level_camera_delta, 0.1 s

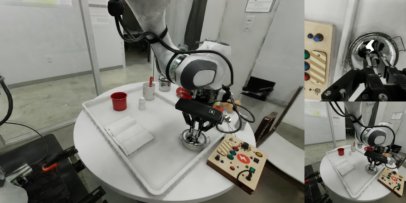R 185 391 428, 0 100 0, -80 0 59, 16. Camera 455, 1 50 86, 100 -3 0

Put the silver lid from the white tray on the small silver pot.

R498499499500500500517
